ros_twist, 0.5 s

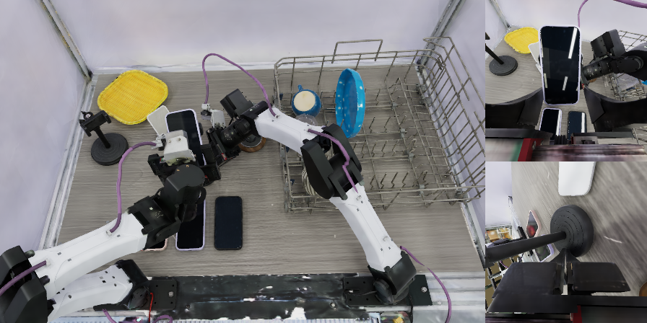R 348 129 32, -16 75 -65, 55 -47 -69, 0. L 288 161 182, 96 6 -26, 10 -99 14, 87. Camera -161 16 945, 50 2 -87, -1 -100 -3

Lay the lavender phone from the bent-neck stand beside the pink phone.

right_twist: {linear: {x: 0.000, y: 0.000, z: 0.000}, angular: {x: 0.00, y: 0.00, z: 0.00}}
right_gripper: {position: 0.000}
left_twist: {linear: {x: 0.000, y: -0.003, z: 0.000}, angular: {x: 0.00, y: 0.00, z: -0.01}}
left_gripper: {position: 0.087}
